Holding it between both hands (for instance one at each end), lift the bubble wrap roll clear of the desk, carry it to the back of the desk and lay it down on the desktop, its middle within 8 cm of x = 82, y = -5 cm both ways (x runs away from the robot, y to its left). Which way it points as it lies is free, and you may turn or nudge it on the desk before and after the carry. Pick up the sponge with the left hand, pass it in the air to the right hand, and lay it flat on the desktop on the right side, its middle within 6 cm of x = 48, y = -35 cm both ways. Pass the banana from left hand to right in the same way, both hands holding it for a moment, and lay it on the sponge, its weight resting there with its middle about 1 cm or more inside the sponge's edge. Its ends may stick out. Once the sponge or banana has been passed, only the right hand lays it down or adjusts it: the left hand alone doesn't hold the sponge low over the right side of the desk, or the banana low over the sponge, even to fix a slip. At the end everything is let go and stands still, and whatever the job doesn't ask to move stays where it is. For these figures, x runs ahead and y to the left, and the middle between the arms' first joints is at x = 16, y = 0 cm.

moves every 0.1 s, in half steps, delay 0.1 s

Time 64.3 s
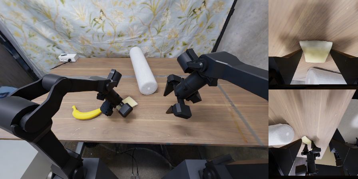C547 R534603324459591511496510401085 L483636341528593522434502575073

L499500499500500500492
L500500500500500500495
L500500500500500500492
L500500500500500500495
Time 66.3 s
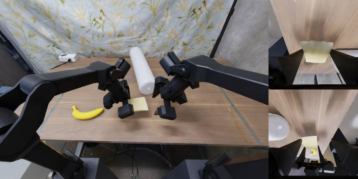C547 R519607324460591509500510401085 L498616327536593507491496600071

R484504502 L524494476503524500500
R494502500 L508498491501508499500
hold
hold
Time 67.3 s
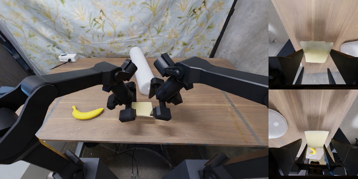C547 R516608324459591510500511401085 L501616324537593504502495600071

R486528503
R484530504
R484532504
R490520504
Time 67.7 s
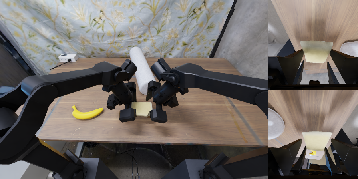C547 R513614324458590510499511401085 L501616324537593504502495600071

R497506503
R501500501500500500495
R500498500500500500495
R500500500500500500492
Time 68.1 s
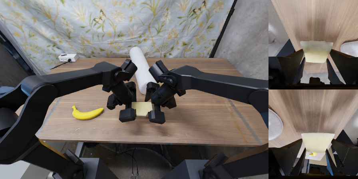C547 R513615324458590510499511401078 L501616324537593504501495600071

R499502499499500499492
R500500500500500500495
R500500500500500500492
R500500500500500500495
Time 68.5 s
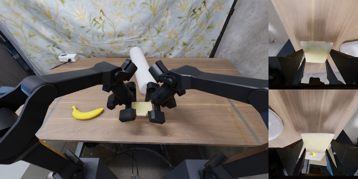C547 R513615325458590510499511401074 L501616324537593504501495600071

R500498500500500500495
R500500500500500500506
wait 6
L500500500500500500516
L500500500500500500516
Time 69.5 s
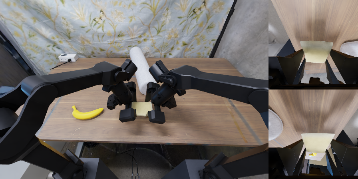C547 R513615324459590510499511401073 L501616324537593504501495600076

L500500500500500500509
hold
hold
hold
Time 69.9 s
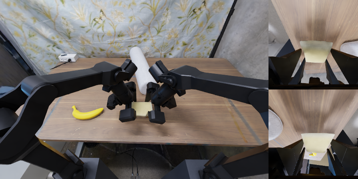C547 R513615324459590510499511401073 L501616324537593504501495600085

hold
L484474499
L466448498
R528502502 L426452501
R554504505 L392472498
R576506508497520500500 L376494504497502500500
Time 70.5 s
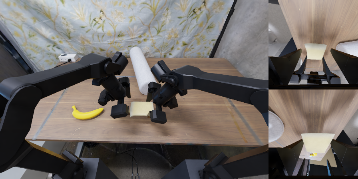C547 R518615325458590510498511401073 L488607325537593504501495600085

R586506506493538499500 L373504504
R588506507492552500500 L373510504494502500500
R586506509492558500500 L370508504
R585508507492558500500 L370508504494502500495
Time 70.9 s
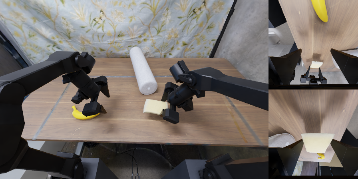C547 R535616327464591519467506406073 L462608325538592501502498600085

R585508507490558499500 L371508506494502500495
R585506507490558499500 L373510507494502500493
R585506507490560499500 L370510507496502499500
R585506507490560499500 L390534504496502499492
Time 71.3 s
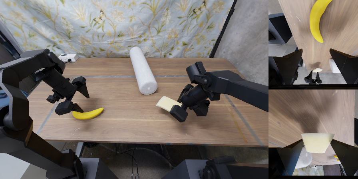C547 R553617328474593526432501427073 L436610327539592498503501600072

R586508506492558500500 L410556504497502500500
R586508506492558500500 L453566499494500500495
R586506506490558499500 L482560502
R585506507490560499500 L500534500
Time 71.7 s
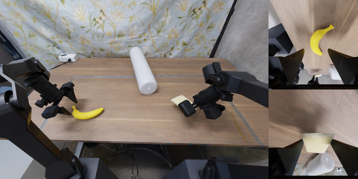C547 R570618329486595528408498460073 L425621327540592496503503600068

R588508507490560499500 L500512500
R595526509494536500500
R605542510499512501500
R576554508
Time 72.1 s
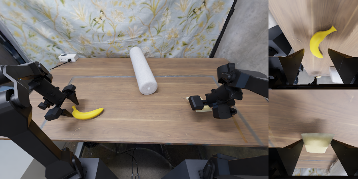C547 R589624331494596526401498486073 L425623327540592496503503600068

R545558505
R517550503
R508538500
R503520500
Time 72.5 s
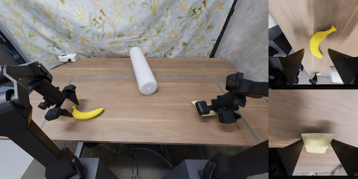C547 R595633331494596526401497486073 L425623327540592496503503600068

R500506500
hold
hold
R499502499500500500514 L507522496
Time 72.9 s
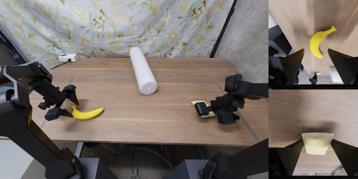C547 R595634331493596526401497486073 L425623327540592496503503600068

R499502499499500499513 L517544491500502500500
R499502499499500499508 L520550491
L520542497
L518540498
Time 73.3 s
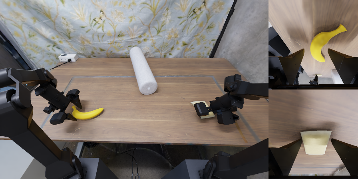C547 R595634331494596526401497486086 L428631326540592495504504600068

L517540500
L508524500
L503508500
hold
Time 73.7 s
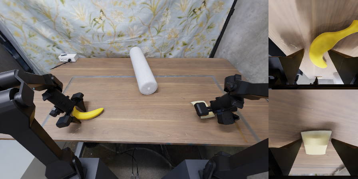C547 R595634331494596526401497486086 L430636326540592495504503600068

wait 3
R500482494 L500500500500500500492
R503462489 L500500500500500500492
R493436482 L500500500500500500484
R477420478 L500500500500500500484
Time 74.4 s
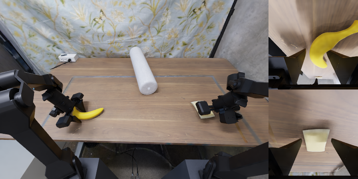C547 R595628329494596526401498486086 L430636326540592495504504600051

R447430482504482501500 L500500500500500500484
R421448487506466500500 L500500500500500500484
R411466491508450500500 L500500500500500500484
R412472493508440500500 L500500500500500500484
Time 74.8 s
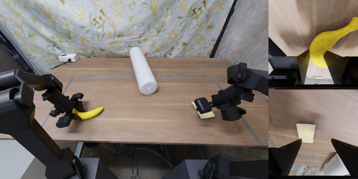C547 R581616327488595528406498467086 L430636326540592495504504600030

R415476493508438500500 L500500500500500500484
R415476495511438500500 L500500500500500500484
R415478495510440501494 L500500500500500500492
R412476495510438501494 L499500501500500500492
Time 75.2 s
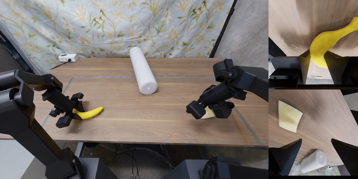C547 R564611326475593526428501430082 L430636326540592495504504600029

R414476494508438500493 L500500500500500500492
R414476494510438498500
R414476494511440500493
R416478494510440501500
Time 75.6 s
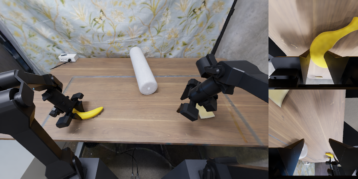C547 R547607324465592519464506407073 L430636326540592495504504600029

R425480494508446500495
R432480495506452500500
R463488498503472500500
R489496500503490500500
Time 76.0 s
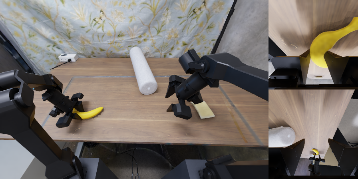C547 R534603324459591511496510401067 L430636326540592495504504600029

hold
hold
hold
hold
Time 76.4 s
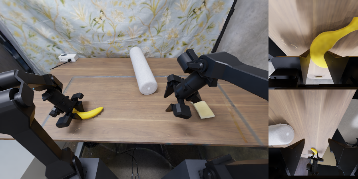C547 R534603324459591511496510401067 L430636326540592495504504600029

L501480501
L501460501
L517434500
L533420498
L569426498503506500490
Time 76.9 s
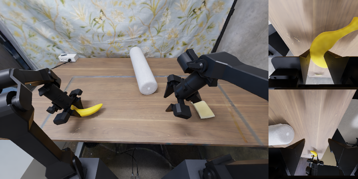C547 R534603324459591511496510401067 L433625326540592495504504600029

L600442497506512500490
L622470496506516500490
L624488496506516500490
R490502499500502503500 L624498496506516500490
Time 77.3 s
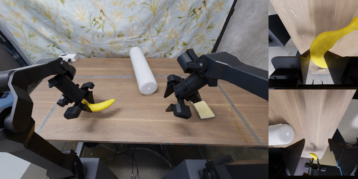C547 R534603324459591511496510401067 L455617325538592494514501599029

R479502499500506506500 L626496497507514501490
R465500496500508508500 L626494497507514501490
R456500496500508508500 L626494497507516501490
R455500498500508508500 L619496499506514500490
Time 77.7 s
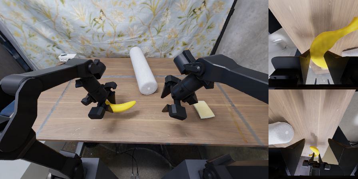C547 R528604323456589513491510401067 L481616324536593494524496597029

R458502498500508508500 L613498499504514501490
R467502499501508507500 L588496499504510501490
R473502499500506506500 L568498499504508501490
R486500497 L533498501
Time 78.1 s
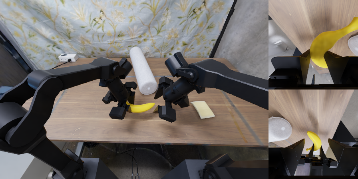C547 R521604323453587516485510402067 L499616324535594494533494594029

R496500499 L510500501
hold
hold
hold
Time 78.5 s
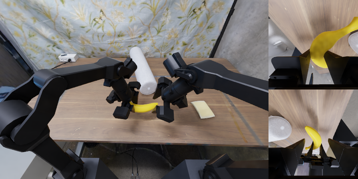C547 R520604323453587516484510402067 L500616324535594494533494594029

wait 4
R483516506510500507500
R466532509520498511500
R466538512514498508500
R475534512
R478532512
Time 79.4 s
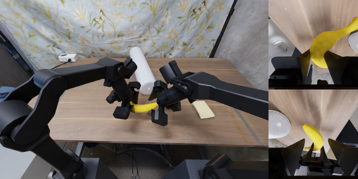C547 R515611325448582523485518403067 L500616324535594494533494594029

R478534512
R486522506500500500492
R496508501500500500492
R500500500500500500484
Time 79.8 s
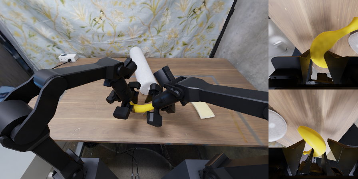C547 R512615326448582523485518403055 L500616324535594494533494594028

R500500500500500500484
R500500500499500499484
R501500501499500499484
R501498501500500500484
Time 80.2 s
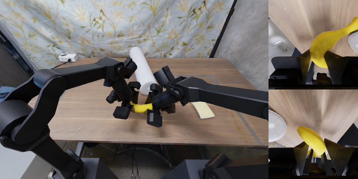C547 R512615325449583522486517403039 L500616324535594495533493594028

R500500500500500500484
R500500500500500500484
R500500500500500500492
R500500500500500500492
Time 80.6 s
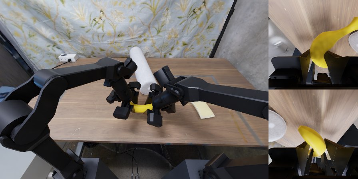C547 R512615325449583522486517403036 L500616324534594494534493594028

R500500500500500500492
hold
hold
hold
L501500501500500500540
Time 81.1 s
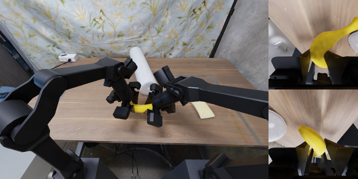C547 R512615325449583522486517403036 L500616324535594494533493594028

L500500500500500500540
R500500500500500500484 L500500500500500500530
R501502501501500499484 L499502499500502500508
R500500500500500500484
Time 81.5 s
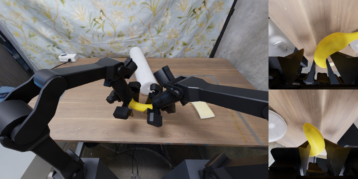C547 R512615326449583523485517403029 L500616324535594494533493594070

R500500500500500500484
R500498500500500500492
R500498500500500500492
R499500499500500500492
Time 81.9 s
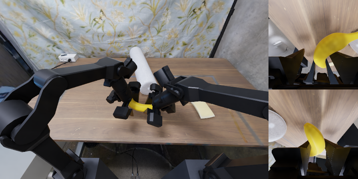C547 R512615325449583522485517403029 L500616324535594495533493594068

L490472502
L479446502
L448430502
L425428502
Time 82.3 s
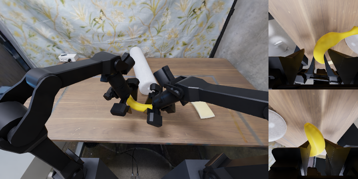C547 R512615326448583523485518403029 L496607324535593494533493594068

R524502501499510501490 L405448503
R547498504496520501490 L400466503
R579502505493534501490 L415482501
R599502504492542503490 L438484501
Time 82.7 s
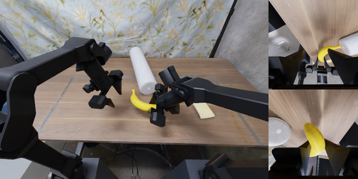C547 R520615326451583528473515405029 L477599325536593494533493594068

R615502506489548503490 L472492500
R619500504489550503490 L490496502
R620500503489550503490
R619500504489550503490
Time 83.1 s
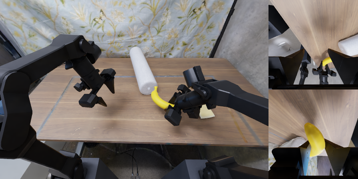C547 R544615328462584537441508420029 L473598325536593494533493594068

R619504504489550503490
R620504506490552504490
R620508506490552504490
R620512506489550503490
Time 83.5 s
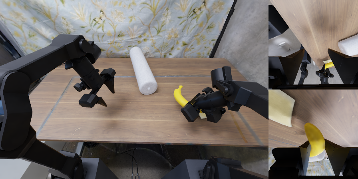C547 R568615329474587543416502446029 L473598325536593494533493594068

R612516506489546503490
R605518504492544503490
R579518502493536501490
R559516502496526501490
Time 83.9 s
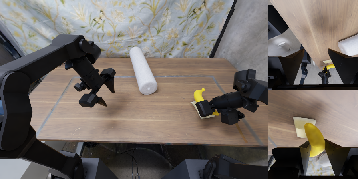C547 R589619329486589543404498474029 L473598325536593494533493594068

R530510501497512500490
R510502501
hold
hold
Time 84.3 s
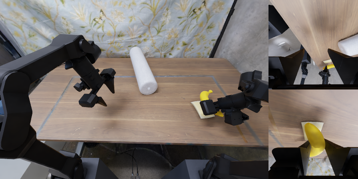C547 R592620330488590543402497479029 L473598325536593494533493594068

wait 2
R503516500501482499490
R507530499501464496490
R504534499501468496490
R504532499500480497490
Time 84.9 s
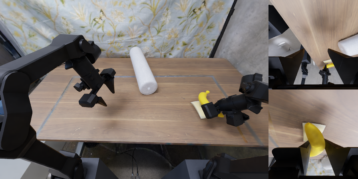C547 R593625329482589541407499462029 L473598325536593494533493594068

R501528499499494499490
R500524500
R499514501
R499506499
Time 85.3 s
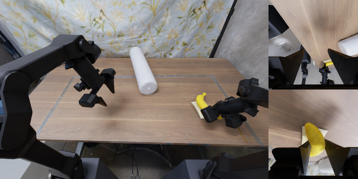C547 R593629329482590540408499460028 L473598325536593494533493594068

hold
hold
R500500500500500500534
R499502499500498500534
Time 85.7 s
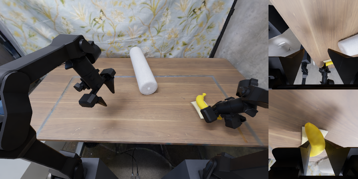C547 R593629329482590540408499460037 L473598325536593494533493594068

R500500500500500500524
hold
hold
hold
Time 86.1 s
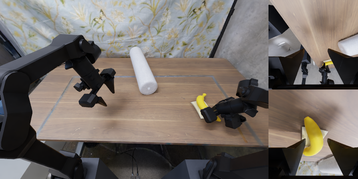C547 R593629329482590540408499460062 L473598325536593494533493594068

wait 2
R503488494
R504476487
R505456483
R507446479
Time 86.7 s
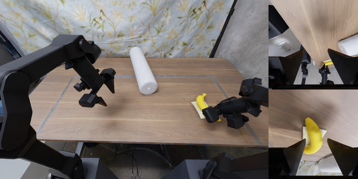C547 R594625327482590540408499460062 L473598325536593494533493594068

R508428477
R508416477
R504426484
R503442491
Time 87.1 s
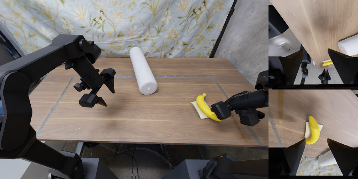C547 R596609324482590541408499461062 L473598325536593494533493594068

R500470497
R499490499
hold
hold
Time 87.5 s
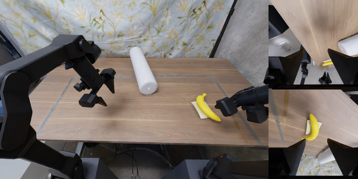C547 R596606323482590540408499460062 L473598325536593494533493594068

hold
hold
hold
hold
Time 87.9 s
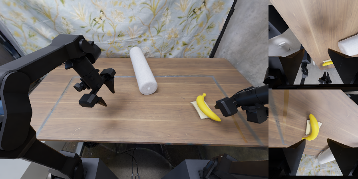C547 R596606323482590541408499460062 L473598325536593494533493594068

hold
hold
hold
hold
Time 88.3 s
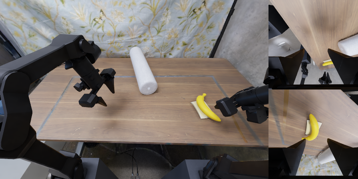C547 R596606323482590541408499460062 L473598325536593494533493594068

hold
hold
hold
hold
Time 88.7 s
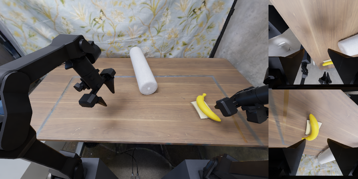C547 R596606323482590541408499460062 L473598325536593494533493594068

done
